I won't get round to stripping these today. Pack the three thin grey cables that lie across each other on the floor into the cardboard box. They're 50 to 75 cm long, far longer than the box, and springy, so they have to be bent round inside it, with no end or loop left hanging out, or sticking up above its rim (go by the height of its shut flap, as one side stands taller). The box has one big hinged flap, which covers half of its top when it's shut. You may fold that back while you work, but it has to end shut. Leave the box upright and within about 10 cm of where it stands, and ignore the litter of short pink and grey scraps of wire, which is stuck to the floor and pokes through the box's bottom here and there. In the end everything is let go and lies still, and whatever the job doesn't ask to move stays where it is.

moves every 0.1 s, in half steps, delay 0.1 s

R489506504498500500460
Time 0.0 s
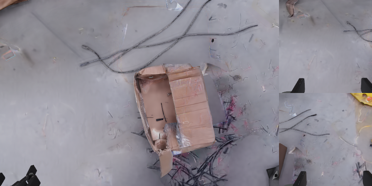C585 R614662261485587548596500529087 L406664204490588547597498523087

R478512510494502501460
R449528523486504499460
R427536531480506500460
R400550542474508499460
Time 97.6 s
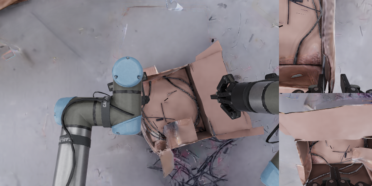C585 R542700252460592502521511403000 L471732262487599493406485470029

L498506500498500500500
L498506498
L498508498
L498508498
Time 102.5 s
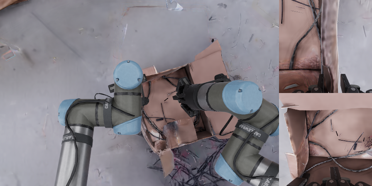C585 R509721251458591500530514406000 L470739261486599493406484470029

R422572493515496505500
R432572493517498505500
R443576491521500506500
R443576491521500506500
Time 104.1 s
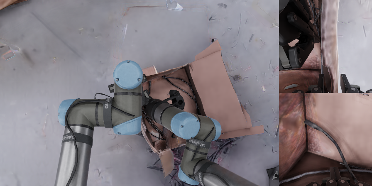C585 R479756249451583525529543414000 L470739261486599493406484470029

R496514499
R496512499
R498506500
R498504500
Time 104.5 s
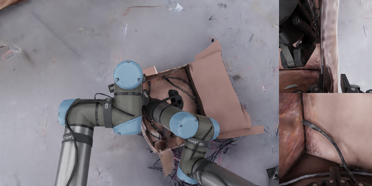C585 R479757249451583525529543414000 L470739261486599493406484470029

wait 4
L502496500
R500502498 L502494498
L505488497
R500502498 L507484497
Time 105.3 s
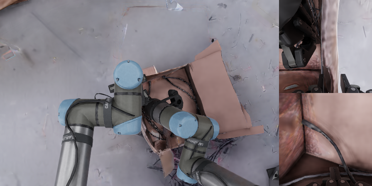C585 R479757249451584525529542414000 L470739261486599492406484470029

R500504498 L509478498
R502504498 L508474500
R502504498496500499500 L508462502
R502504498 L509452506
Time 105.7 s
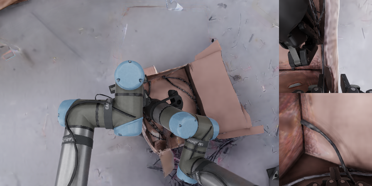C585 R479758249451584524530542414000 L471735261486599492406484470029

R502504498494500497500 L508444510
R500504500494500497500 L508442512
R502506498489500496500 L506438511
R500504500487502495500 L504432511
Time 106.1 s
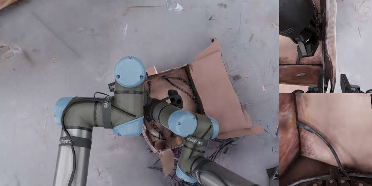C585 R479759248452586520531538413000 L473726262486599492406484470029

R502506498487502493500 L493432507503504496500
R500504498487502493500 L483434505505508493500
R503504496487500495500 L460446494507516483500
R503504496487500495500 L445452487510522480500
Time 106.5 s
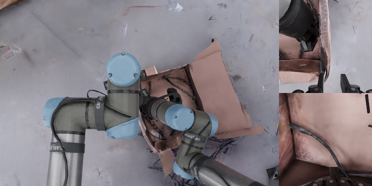C585 R479761247456589513531529409000 L470714263490599495404489474029

R503504496487500495500 L431462479510526480500
R503504496487500495500 L429464478509526483500
R503504496489500496500 L423472475507526487500
R503504496491500496500 L419474474504528489500
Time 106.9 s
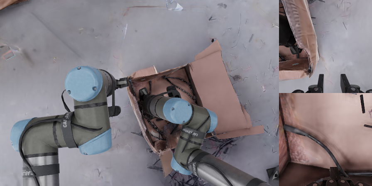C585 R480761247459591506532520408000 L457708259501600501401502490029

R501504496493502497500 L433482477503524493500
R500504498493502497500 L447484482503518496500
L476492489500508498500
L489494494
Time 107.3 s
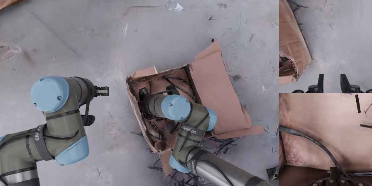C585 R480762246461592502532516407000 L446706256505600502400505502029

hold
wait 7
R500496500
R500494500
R500486500500498502500
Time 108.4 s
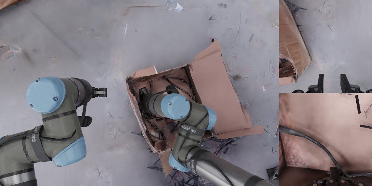C585 R480762246461592502532515406000 L447706255505600502400505502029

R500480500
R498474500
R500476500
R502470502499500504500
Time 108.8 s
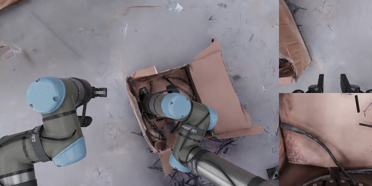C585 R480759246460592501533515407000 L447706255505600502400505502029

R506466501
R516454501
R526448501498500502500
R536436503
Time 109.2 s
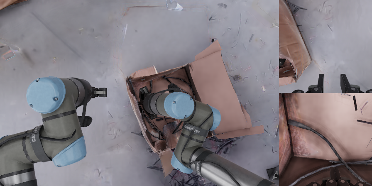C585 R482752246459591501532515407000 L447706255505600502400505502029

R542430504496500501500
R550418504496498501500
R556412505494500499500
R560404505494500499500
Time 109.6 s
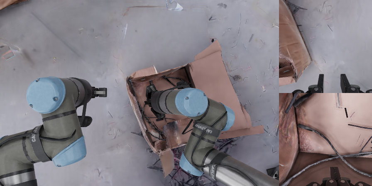C585 R491738247458591498533513406000 L447706255505600502400505502029

R562402506494500499500
R571404510496500499500
R582410510496504499500
R598422511498506500500
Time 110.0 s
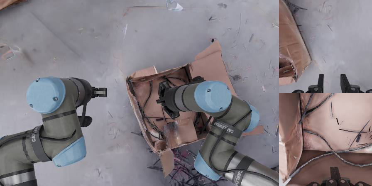C585 R503722249459591495532509406000 L447706255505600502400505502029

R610430511500508502500
R618436511502508502500
R618436511502510502500
R614440510502508500500
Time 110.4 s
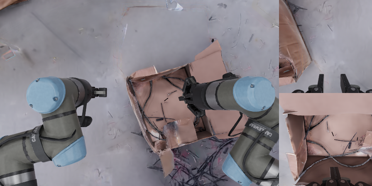C585 R523709251458591497527510404000 L447706255505600502400505502029

R610442511500508500500
R582456508500506500500
R558470505
R526488501
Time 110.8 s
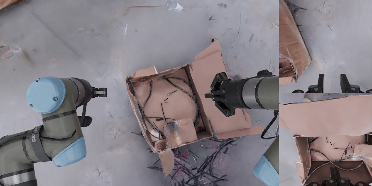C585 R539701253458591499523510403000 L447706255505600502400505502029

R514496501
hold
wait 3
R482510499
R464520499502498500500
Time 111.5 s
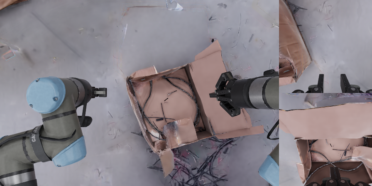C585 R540700253458591499523510403000 L447706255505600502400505502029

R421546499502494500500
R396562500504492501500
R376574500504490501500
R373570502504490501500
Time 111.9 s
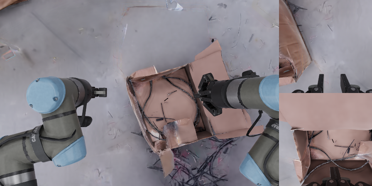C585 R524710253458591499527512404000 L447706255505600502400505502029

R375572502506490501500
R378574501506492501500
R394576500514494503500
R406578500519496506500
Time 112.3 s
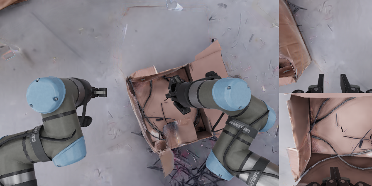C585 R502723253457590501532516407000 L447706255505600502400505502029

R421580499525498509500
R427584498527500509500
R433580497525500507500
R437574498523502507500
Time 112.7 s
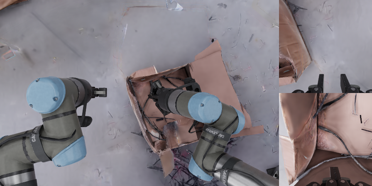C585 R489738253452586515531533411000 L447706255505600502400505502029

R447562500516502503500
R455554501514502503500
R463546503510500500500
R463542503510500502500
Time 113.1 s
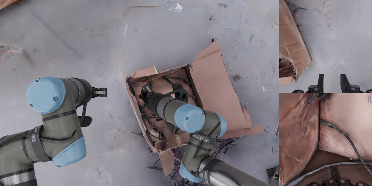C585 R480748253450584524530542414000 L447706255505600502400505502029

R473534501
R484528501
R491522502
R493520503
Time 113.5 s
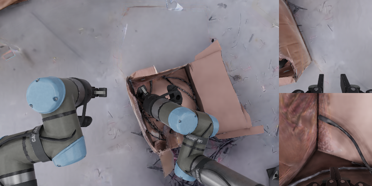C585 R477753254450583526529544415000 L447706255505600502400505502029

R495518503
R497518504
R499518504500500498500
R499518506
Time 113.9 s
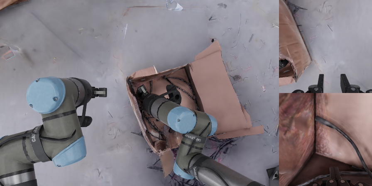C585 R477757254450583526530544415000 L447706255505600502400505502029

R501518506501502496500
R501520506
R501518504
R498518502
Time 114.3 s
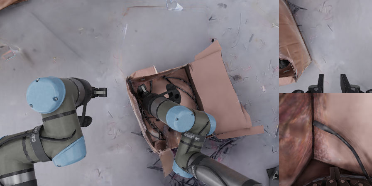C585 R477760255452584526530544415000 L447706255505600502400505502029

R497514504
R499512504
R500506502
hold
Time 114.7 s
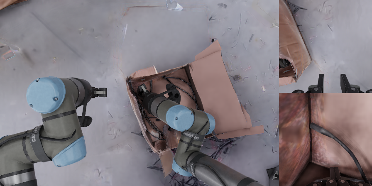C585 R477762256452584526530544415000 L447706255505600502400505502029

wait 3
R500498500
R500496498
R500488498
R499480496
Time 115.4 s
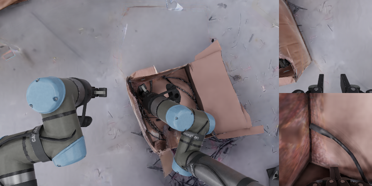C585 R477761255452584526530544415000 L447706255505600502400505502029

R499474494
R499474494500498502500
R505466493
R512460492496498501500
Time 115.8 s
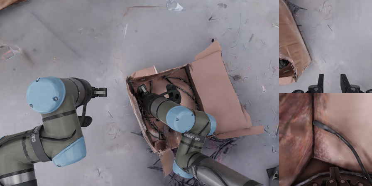C585 R477757254451584526530544415000 L447706255505600502400505502029

R526446493492500500500
R532440492490500500500
R540428491488500500500
R544426492486498499500
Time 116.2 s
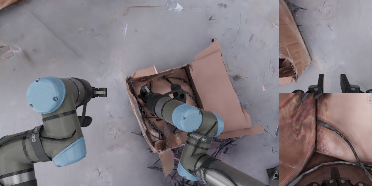C585 R483747253452585521531539413000 L447706255505600502400505502029

R556414495480498496500
R564408496477500493500
R570398497473500491500
R572398498473500493500
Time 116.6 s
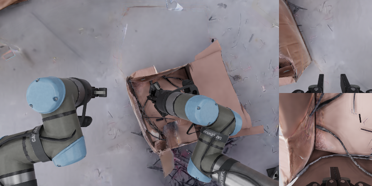C585 R494732252455589508532525409000 L447706255505600502400505502029

R586406500476502495500
R597418504482506499500
R617434508487510502500
R629448509491512502500
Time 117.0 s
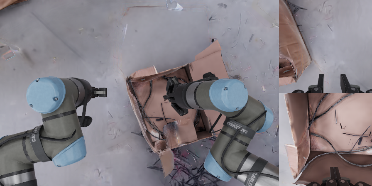C585 R511717252457590498530512405000 L447706255505600502400505502029

R639456510495512505500
R638456512495512505500
R638456512495512505500
R637456510495514505500
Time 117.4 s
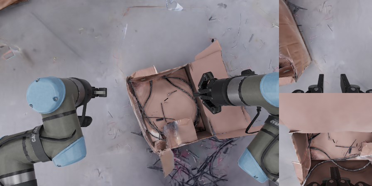C585 R536709254454589498522509403000 L447706255505600502400505502029

R635466510496510511500
R633476509495506517500
R623504507497494538500
R613524506498486553500
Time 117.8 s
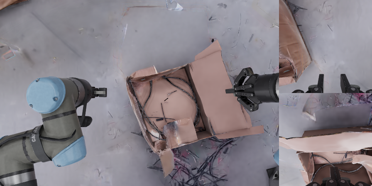C585 R559705256445583497517508402000 L447706255505600502400505502029

R597548504502482562500
R585556504503484558500
R557570501503490539500
R534574503502494523500
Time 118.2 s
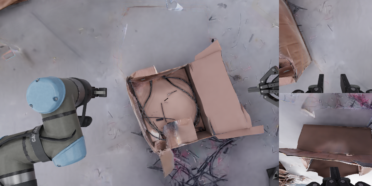C585 R575714257419558491523517404000 L447706255505600502400505502029

R510560500501498506500
R504544501
R500520500
R500510500
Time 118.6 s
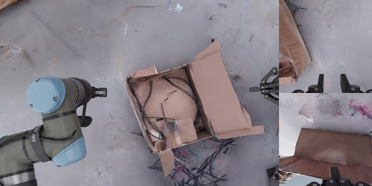C585 R577724257418556491523518404000 L447706255505600502400505502029

hold
hold
R487506493
R474514489
R445526481
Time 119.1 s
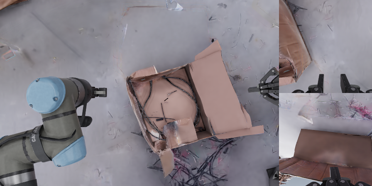C585 R575724256418556491523518404000 L447706255505600502400505502029

R427532476
R424502473500500492500
R435468477501500484500
R443432481503500474500
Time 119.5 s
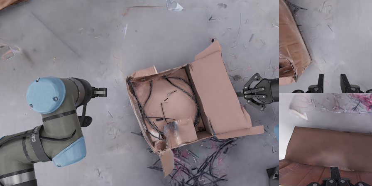C585 R562726252420560491524517404000 L447706255505600502400505502029

R441422480506498471500
R429424476505498462500
R421434475506498458500
R410454470505500452500
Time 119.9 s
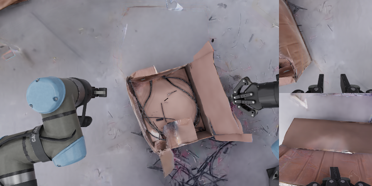C585 R550713248436576492528513405000 L447706255505600502400505502029

R408468468506500450500
R402494467506500448500
R404508467508500449500
R408534468508500449500
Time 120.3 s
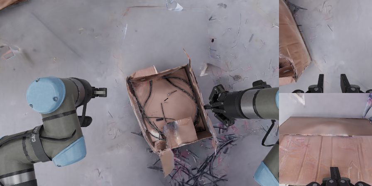C585 R534711242464593495532507405000 L447706255505600502400505502029

R414548469506500450500
R429568476504500456500
R441574480503500462500
R461574488505500474500
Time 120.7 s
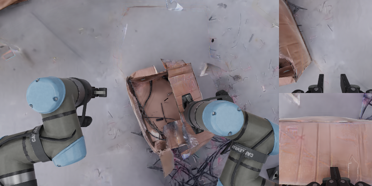C585 R520722237492600498533501406000 L447706255505600502400505502029

R473570491503500482500
R489554496504500491500
R494542497501500494500
R498522500
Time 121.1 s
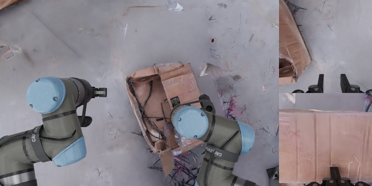C585 R517732236500600500533500406000 L447706255505600502400505502029

R498514500
R500506500
hold
hold
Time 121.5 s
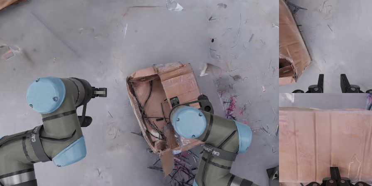C585 R517734236500600500533500406000 L447706255505600502400505502029

hold
hold
R500488500500500500540
R500476500500500500540
R506444501500500500540
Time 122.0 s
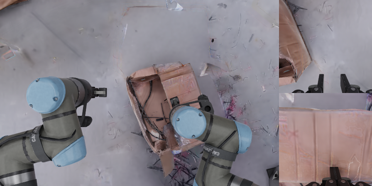C585 R517733236501600500533500406013 L447706255505600502400505502029

R509420504500500500539
R532402512500502500527
R551402520500504502515
R582410530502506502500
